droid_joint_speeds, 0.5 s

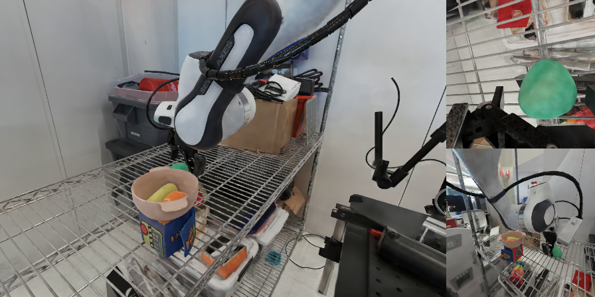R joints 2 61 -9 -85 0 168 -79, 784 -90 42, 38 -15 -91, -90 17 -40, 89. Camera 354 333 345, 52 -77 -37, -82 -57 4

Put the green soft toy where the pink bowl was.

[0.08, -0.49, -0.05, -0.41, -0.02, -0.08, 0.01, 0.00]
